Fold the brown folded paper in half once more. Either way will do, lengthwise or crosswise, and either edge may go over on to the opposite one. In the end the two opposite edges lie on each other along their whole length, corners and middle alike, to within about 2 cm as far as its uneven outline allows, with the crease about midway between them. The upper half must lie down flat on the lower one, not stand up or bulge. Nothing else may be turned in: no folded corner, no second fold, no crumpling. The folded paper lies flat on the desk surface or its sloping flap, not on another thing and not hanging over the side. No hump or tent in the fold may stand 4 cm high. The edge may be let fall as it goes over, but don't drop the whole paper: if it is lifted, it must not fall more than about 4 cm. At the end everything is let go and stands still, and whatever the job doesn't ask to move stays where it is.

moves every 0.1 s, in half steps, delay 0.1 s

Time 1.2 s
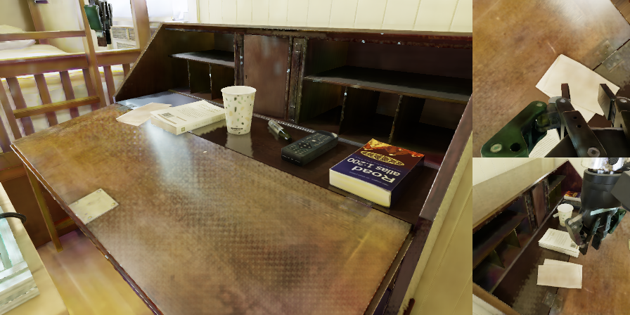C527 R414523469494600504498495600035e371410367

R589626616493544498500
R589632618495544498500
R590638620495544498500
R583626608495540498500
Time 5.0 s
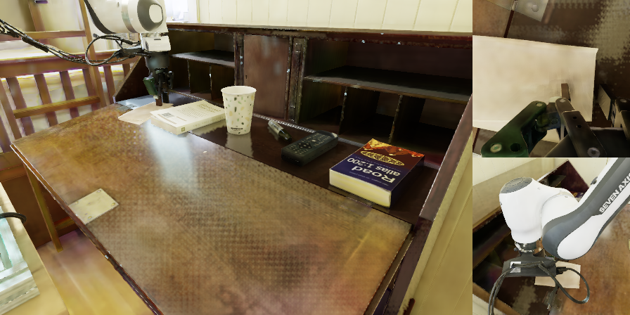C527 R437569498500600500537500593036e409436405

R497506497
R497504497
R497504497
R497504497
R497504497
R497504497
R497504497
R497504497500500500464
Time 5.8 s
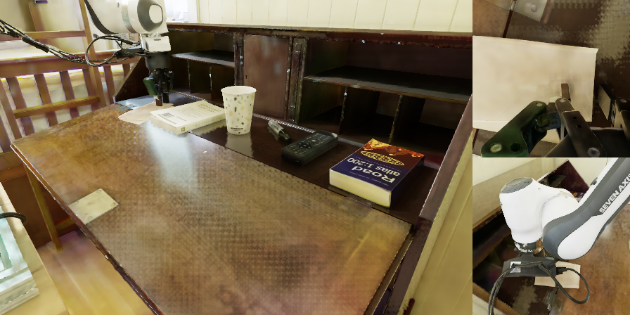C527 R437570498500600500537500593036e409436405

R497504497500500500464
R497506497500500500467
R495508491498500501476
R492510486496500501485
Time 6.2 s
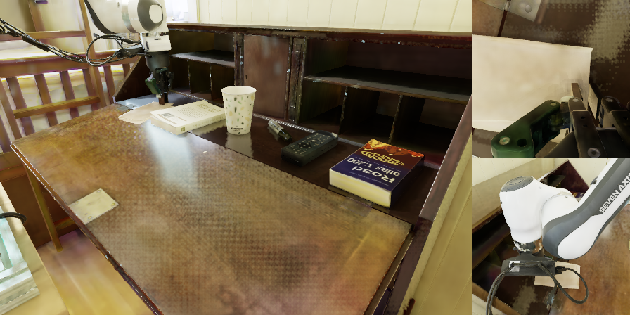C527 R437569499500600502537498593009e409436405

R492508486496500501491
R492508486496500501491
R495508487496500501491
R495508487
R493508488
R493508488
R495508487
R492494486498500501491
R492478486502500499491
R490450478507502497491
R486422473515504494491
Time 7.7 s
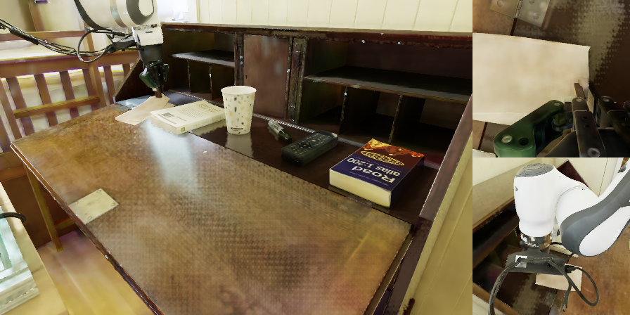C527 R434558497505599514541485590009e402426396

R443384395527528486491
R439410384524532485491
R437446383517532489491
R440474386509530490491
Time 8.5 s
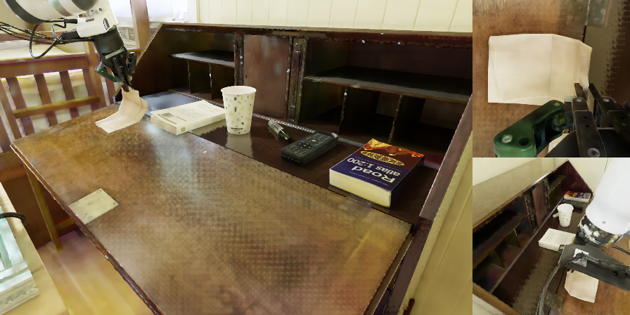C527 R417553470514597519562477575009e385413379

R483568460480516514491
R488572473478512517491
R495562487482508515491
R500548500487506511491
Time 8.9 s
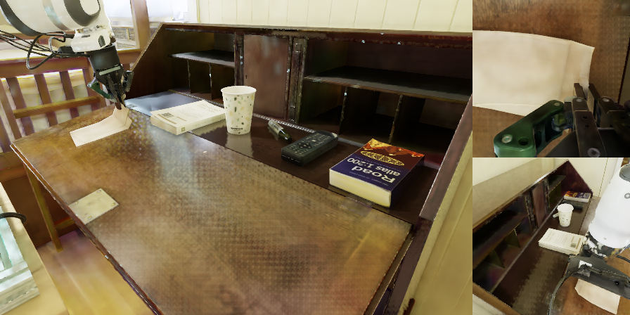C527 R413566462507599508568489573009e389415384

R505524509491504505491
R509504512494502502491
R511490513
R511484513
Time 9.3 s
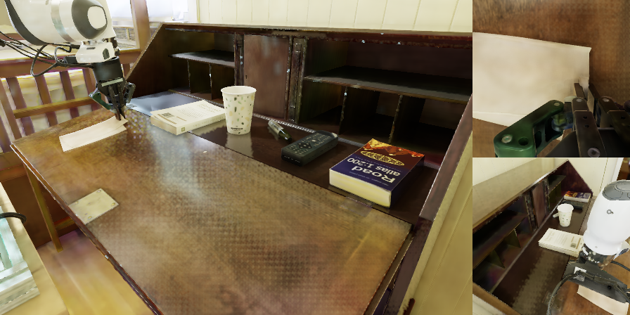C527 R413570462504600506569493572009e393417387

R511482511
R510482509
R507484508
R504486505
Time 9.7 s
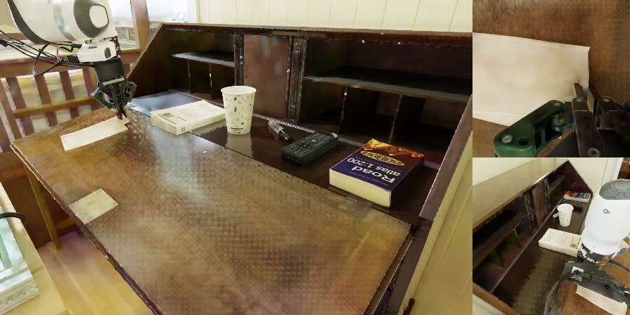C527 R414569463505600505569493572009e393417387

R501490502
R499492498
R499494496
R499496496
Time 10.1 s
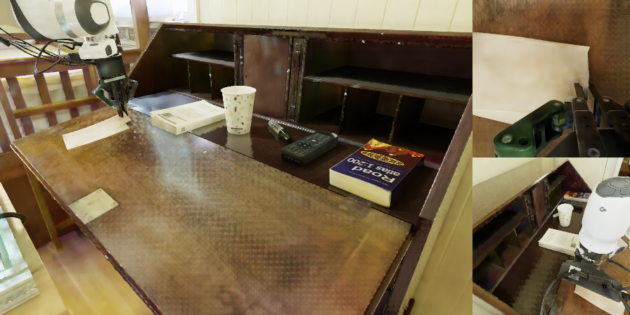C527 R415568464505600505569493572009e392417387

R498498494
R498500494
R498502494
R498502494
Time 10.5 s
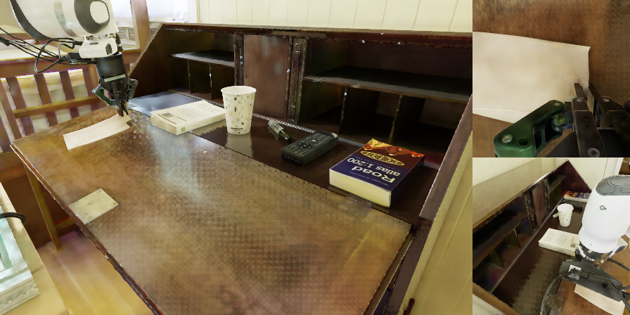C527 R415568464505600505569493572009e392417387

hold
hold
hold
hold
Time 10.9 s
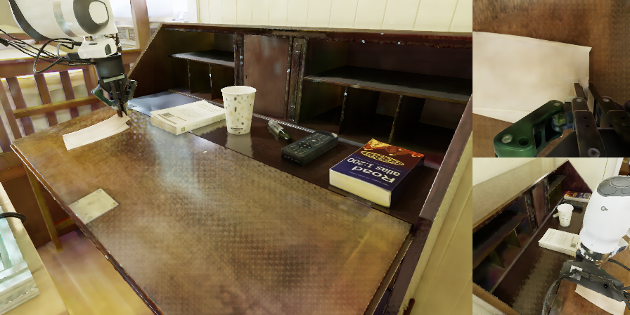C527 R414568463505600505569493572009e392417387

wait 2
R508502514501498502491
R515502524501494502491
R536496557499484503491
R554492587497474503491
R566496608493468505491
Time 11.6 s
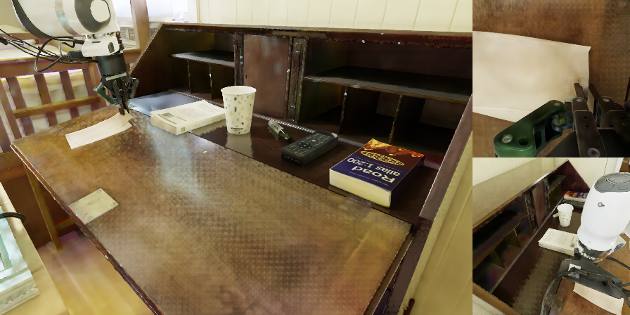C527 R418565467505600506564492577009e393418388

R571506621492466507491
R573520624490466508491
R573530626490466508491
R566536614490470508491
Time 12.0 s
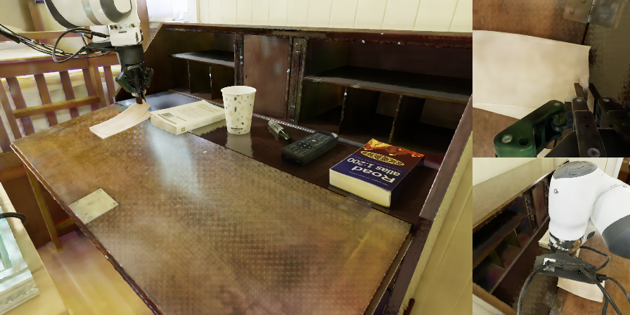C527 R427562482503600503549495587009e399423393

R560538601492474507491
R546536577494480507491
R535534558495486504491
R524528536494492502527
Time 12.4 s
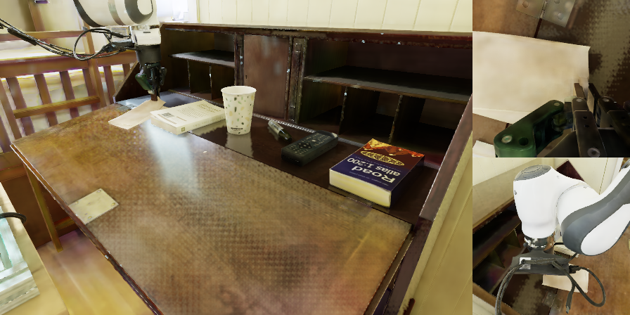C527 R434564494500600502539498592009e405430400

R517522522494496502527
R514516514496498500526
R512512510496498500517
R511504507496498500509
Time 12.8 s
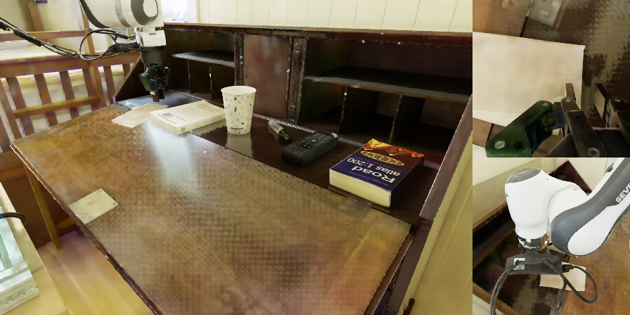C527 R435565496500600502537498593035e407432401

R510496505
R510488505
R510484503
R510488498
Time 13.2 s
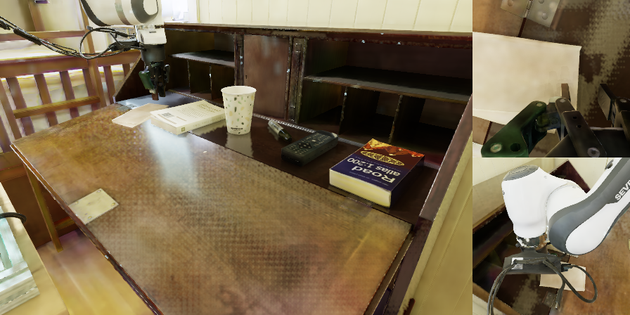C527 R435563497500600502536498593036e407432401

R509494496
R509500495
R509504495
R507506495
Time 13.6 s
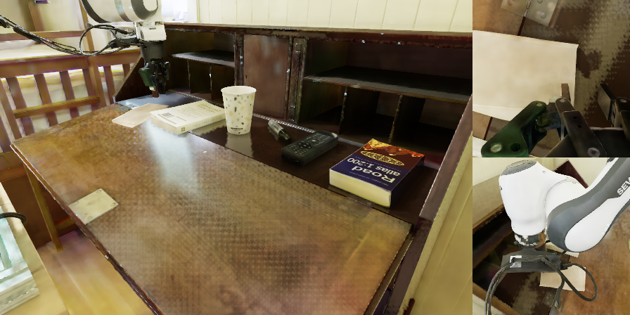C527 R435562497500600501536499593036e406431401

R507504497
R505504502
R504504505
R502506506
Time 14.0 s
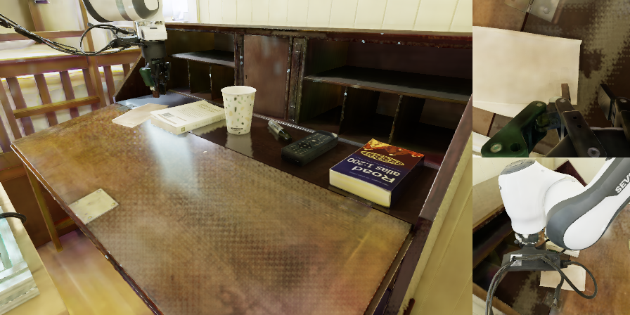C527 R436561496500600500537500593036e407431401

R500508504
R500508504
R499506503
hold
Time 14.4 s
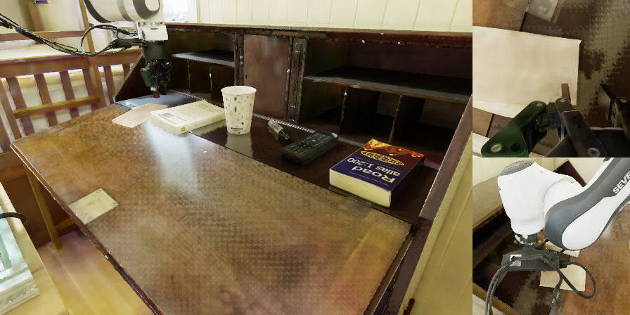C527 R436562496500600500537501593036e407432401

hold
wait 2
R495510498500502500500
R490522495500504500500
R487534494
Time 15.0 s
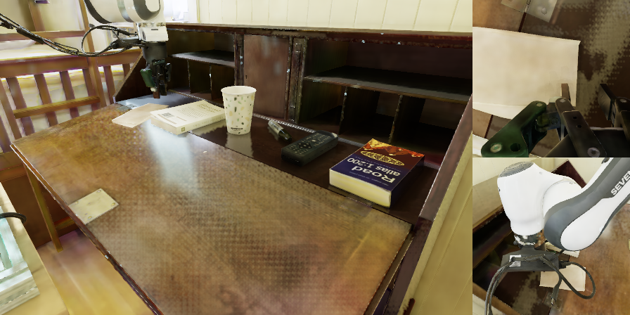C527 R436563496499600499537501593036e407433402

R487540494502506499500
R492536497501508497500
R497530497503508497500
R501518497502506495500
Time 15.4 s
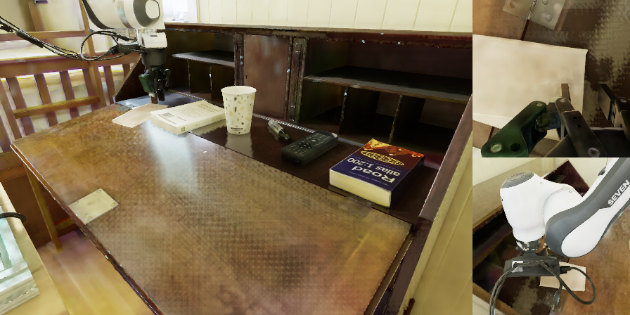C527 R433568496498600498538503593036e408434403

R504510499504504494500
R506504500504504494500
R506502500504504494500
R506504498502504495500
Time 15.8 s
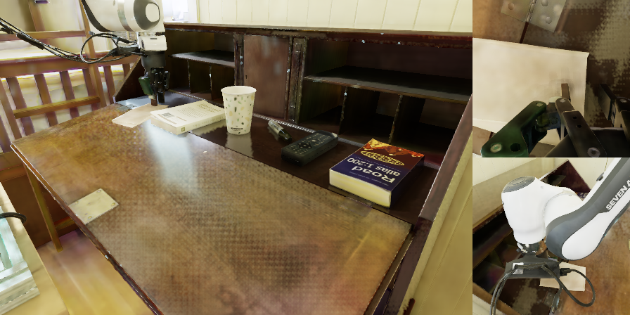C527 R433569496498600499538502593036e408435404

R506504498502504495500
R503504497502504495500
R502502495
R500500496
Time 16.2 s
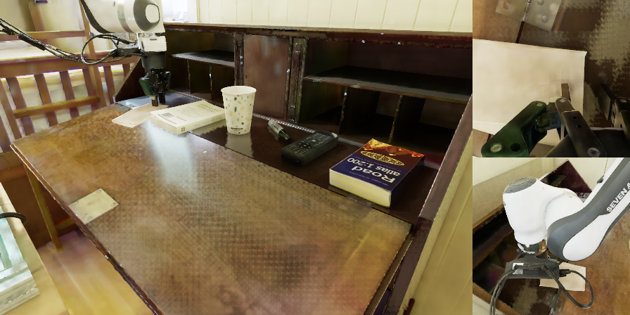C527 R434569496499600500540501592036e408435404

R500498496
R500498496
R500498496
R500498496
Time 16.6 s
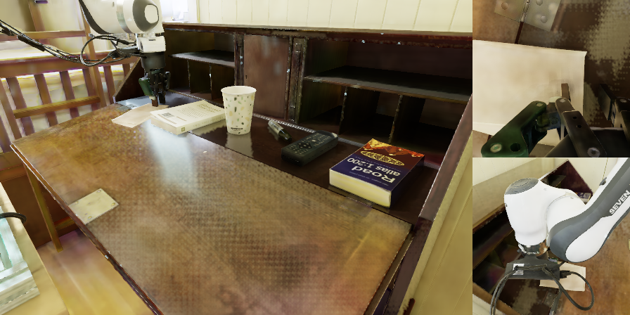C527 R434569496500600500540500592036e408434404

R500498496
R500498496
hold
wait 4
R500500500500500500464
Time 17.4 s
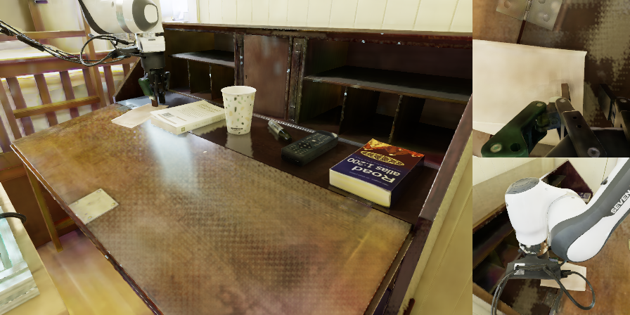C527 R434569496500600500540500592036e408434404

R500500500500500500464
R500486500502500499467
R500474500506500498476
R495448493511502496485
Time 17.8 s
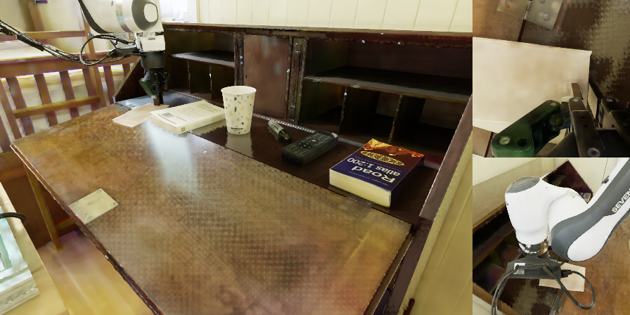C527 R434568496501600500540499592009e406433402

R489422487519504493491
R481398471522510492491
R470384454526514490491
R454384434528520489491
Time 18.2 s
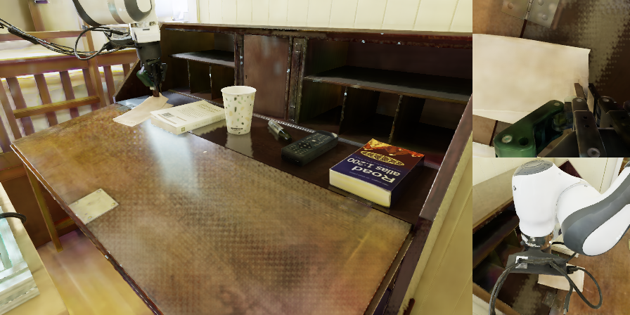C527 R433557495506599510541489590009e401425396

R444392419528524489491
R434416405527528488491
R431438398525530488491
R433474397518530491491
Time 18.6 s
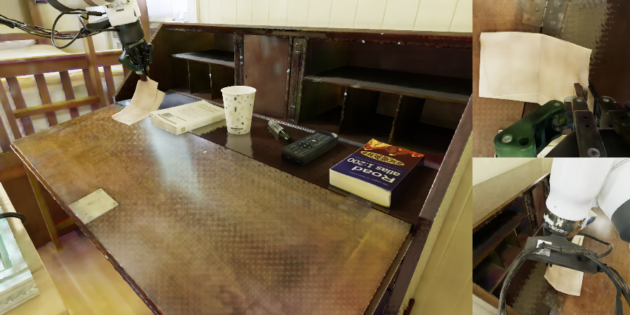C527 R425544483515596522552473581009e387414381

R435500401511528494491
R442532413499526503491
R446552426493526509491
R456570446487522516491
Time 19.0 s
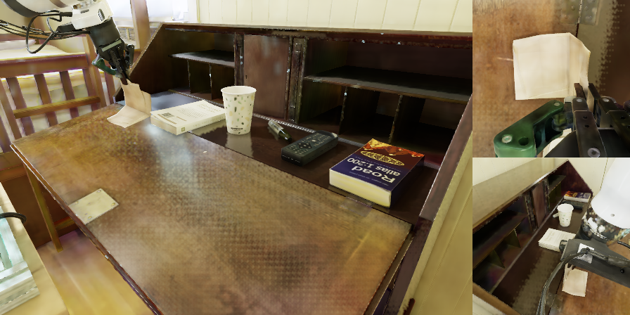C527 R417548469518596520562474574009e381411375

R463582458484518519491
R471588475482514520491
R475594486481512522491
R484582497484508519491
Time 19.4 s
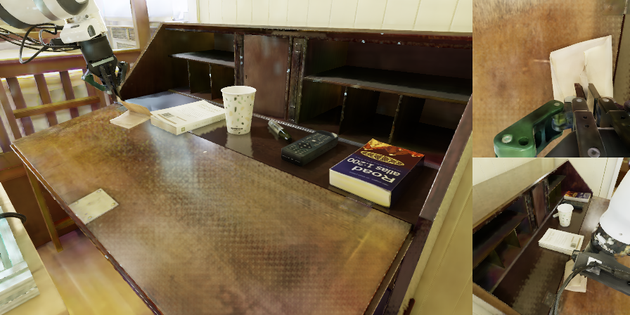C527 R411560460511599510568485571009e384412378

R493570509487506516491
R501546519492506512491
R504526522495504508491
R504512522496502506491
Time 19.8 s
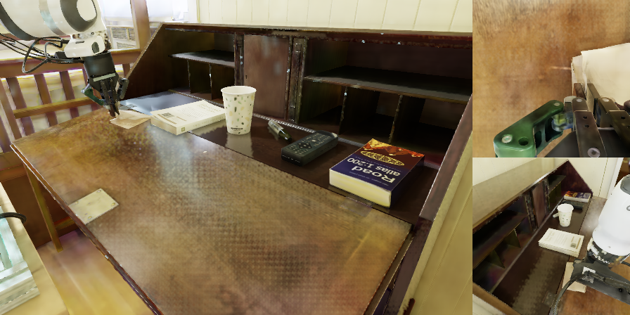C527 R410567460507600506570491571009e388415383

R503506520
R503502518
R502504516
R499504515
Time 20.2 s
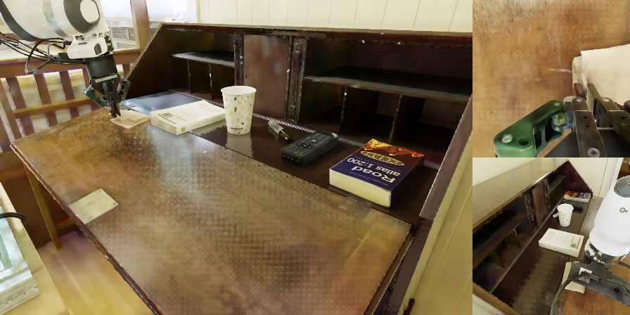C527 R411567461506600505571492570009e390416385

R498504511
R498504507
hold
hold
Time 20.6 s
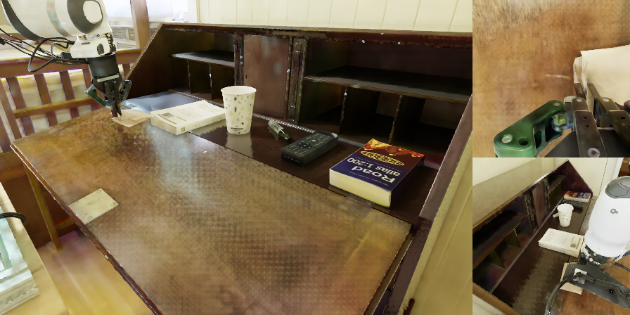C527 R411567462505600505571493570009e391416386

hold
hold
hold
hold
